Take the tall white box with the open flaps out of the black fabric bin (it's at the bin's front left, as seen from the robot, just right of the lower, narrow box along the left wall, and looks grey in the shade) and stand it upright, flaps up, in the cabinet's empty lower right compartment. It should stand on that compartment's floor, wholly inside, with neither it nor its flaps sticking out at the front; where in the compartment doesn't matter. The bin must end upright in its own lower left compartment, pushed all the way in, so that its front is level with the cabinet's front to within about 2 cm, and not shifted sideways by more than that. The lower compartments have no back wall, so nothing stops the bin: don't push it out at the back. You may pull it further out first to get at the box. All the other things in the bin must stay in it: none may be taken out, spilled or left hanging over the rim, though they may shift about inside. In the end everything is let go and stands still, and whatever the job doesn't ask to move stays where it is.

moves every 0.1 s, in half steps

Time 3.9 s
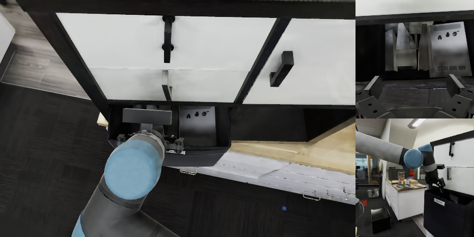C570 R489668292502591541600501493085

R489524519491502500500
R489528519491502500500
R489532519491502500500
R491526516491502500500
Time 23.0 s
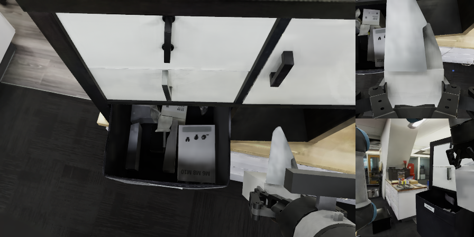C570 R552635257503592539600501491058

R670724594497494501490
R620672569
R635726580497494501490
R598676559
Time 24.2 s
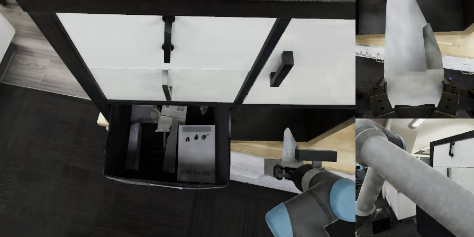C570 R588712280501593537600501496058

R515628516
R507580508
R503542503
R502522501
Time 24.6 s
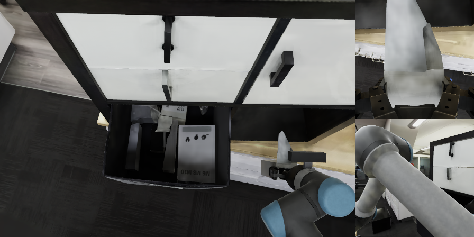C570 R589724281501593536600501497058

R500508500
hold
R498494499
R498492499
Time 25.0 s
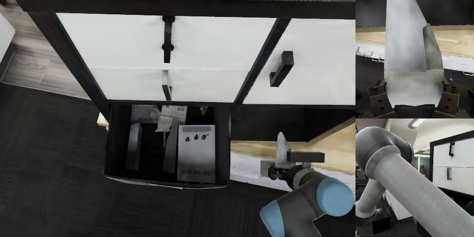C570 R589726281500593536600501497058

R498492499
R500492500
R500492500
R502492501
R502494501
R502496501
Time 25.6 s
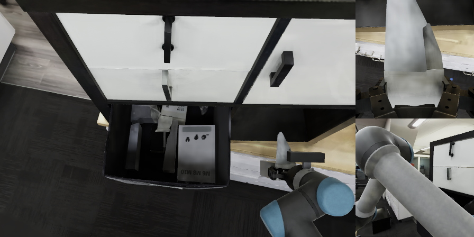C570 R589725281500593536600501497058

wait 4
R501502512
R503506523497500501490
R502510534496500500490
R500514542493500501490
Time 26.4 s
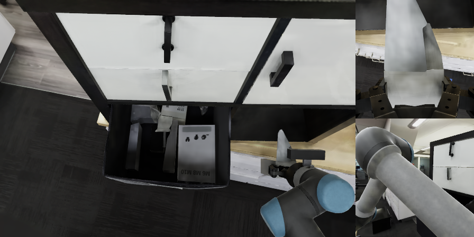C570 R590724283501594535600500497058

R500518544491500500490
R499520546491500500490
R499520539493500501490
R499522541493500501490
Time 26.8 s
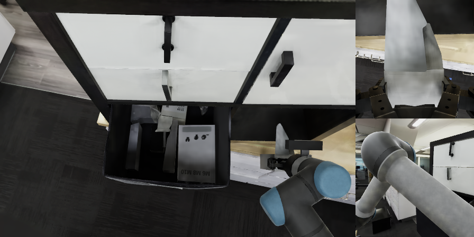C570 R590725289501595533600500497058

R499522541493500501490
R500522544492500503490
R499522546492500503490
R501524547490500502490
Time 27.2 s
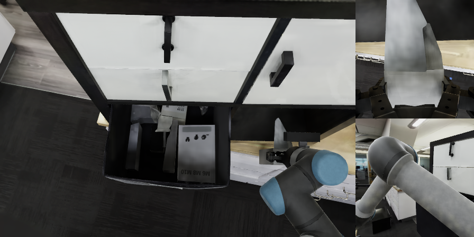C570 R590727294501595530600500497058

R501524547490500502490
R499522539493500501490
R499518539506500501490
R499516539520500500490
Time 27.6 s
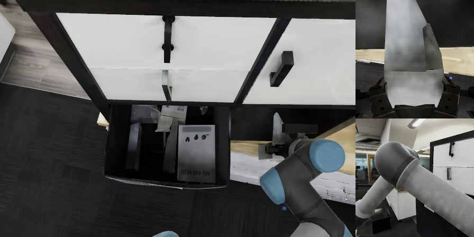C570 R590728299501596529600500497058

R499514541531500499490
R500512544539500501490
R499512541544500500490
R499512541546500501490
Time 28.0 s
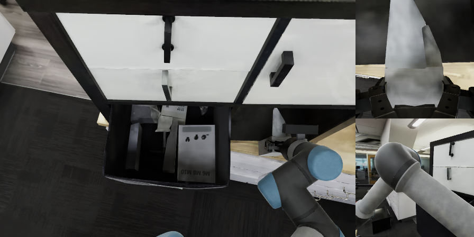C570 R590728304501590543600500497058

R497510536546500501490
R496510531547500499490
R496508527547500499490
R496508522547500499490
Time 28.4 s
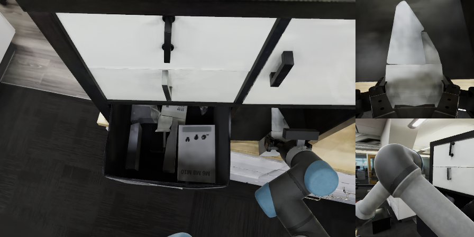C570 R591727308502582558600500497058

R496492514535500501490
R496474505523498502490
R495458497514498502490
R495446496508498502490
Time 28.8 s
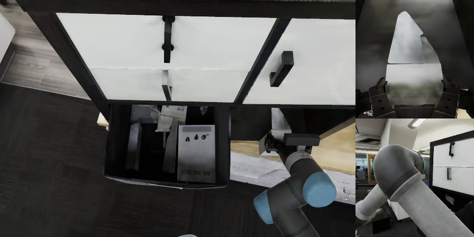C570 R590725310502573569600500497058

R497452503
R498462510
R499480522
R500492533
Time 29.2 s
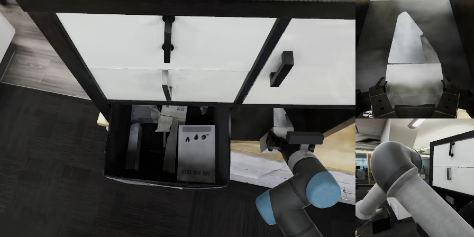C570 R590720311502572570600500497058

R501500540
R501510545
R501516547
R499518541
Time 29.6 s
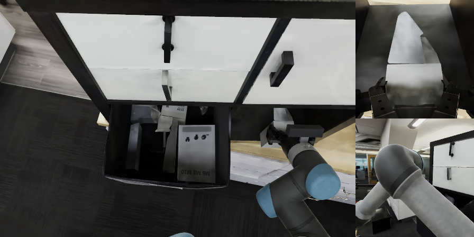C570 R591719316502571570600500497058

R499518541
R499518539
R499516539
R500516538
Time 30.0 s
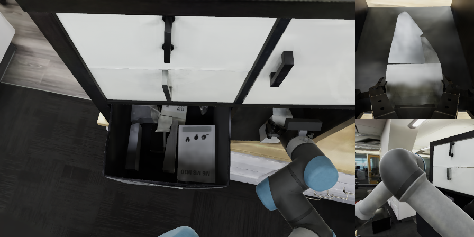C570 R591719321502571570600500497058

R499516535
R499516530
R500516529
R499516526
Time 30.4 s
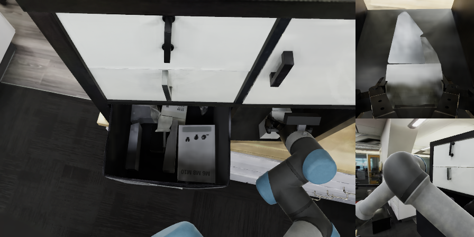C570 R591720325502571570600500497058

R499514522
R500516520
R499516517
R500516515
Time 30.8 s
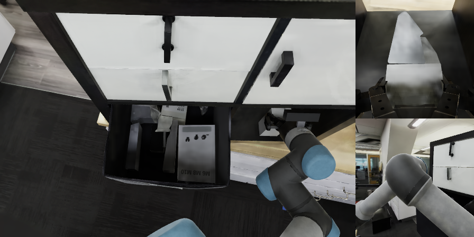C570 R591720327502571570600500497058

R500516515
R500516513
R499516513
R499516511
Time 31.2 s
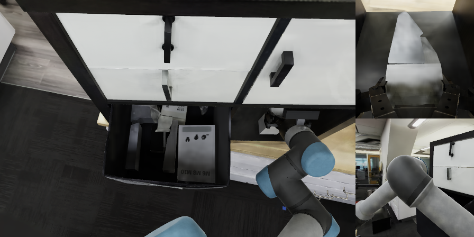C570 R591720329502571570600500497058

R499516511
R498516508
R499518506
R499518506
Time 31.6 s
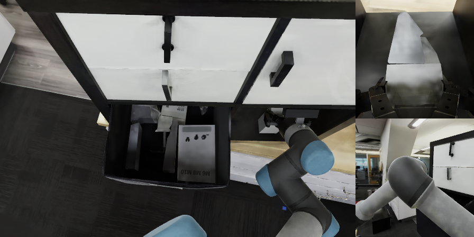C570 R591721330502571570600500497058

R499520506
R498520504
R498520504
R498520504
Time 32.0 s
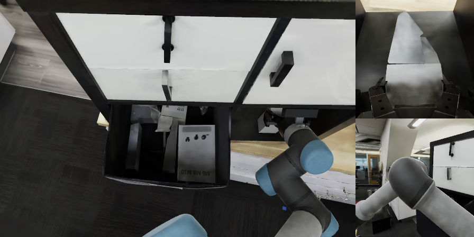C570 R591722330502571570600500497058

R499520502
R499520502
R499520502
R500518500
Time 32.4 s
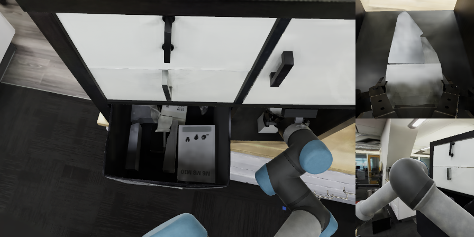C570 R591723331502571570600500497057

R500516500
R500514500
R500512500
R500512500
R500510500
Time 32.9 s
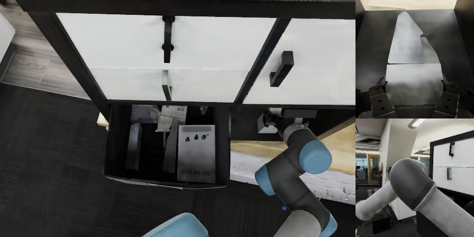C570 R591723331502571570600500497058

R500508500
R500508500
R498508499
R498508499
R498504499500500500527
R500500500500500500527
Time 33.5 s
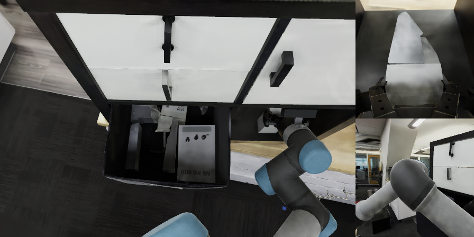C570 R591723331502571570600500497058

R499498488497500501527
R498498475497500501527
R497496463496500500527
R499492455496500500515
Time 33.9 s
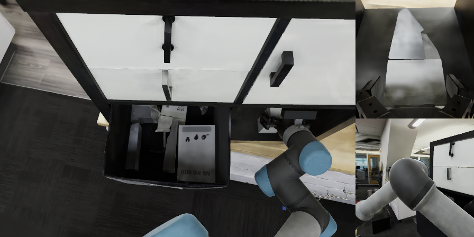C570 R591724329502572570600500497084

R498488451496500500500
R498488448493500501500
R498486446493502501500
R498488453
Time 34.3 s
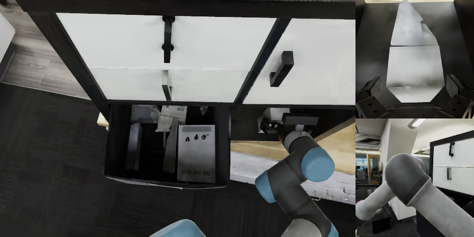C570 R591723324501573568600501497085

R498486453
R498486453496500500500
R497484450494500499500
R497484450494500499500
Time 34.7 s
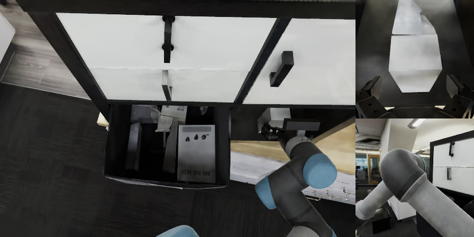C570 R590723318501575566600501497085

R496482447494500499500
R496482447494500499500
R496482447493500501500
R495484454
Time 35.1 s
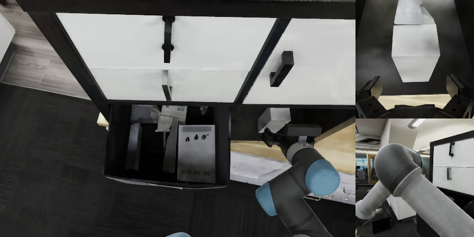C570 R590721312501577564600501497085

R492480456
R489478457496500500500
R487474457496502500500
R485472456494502499500
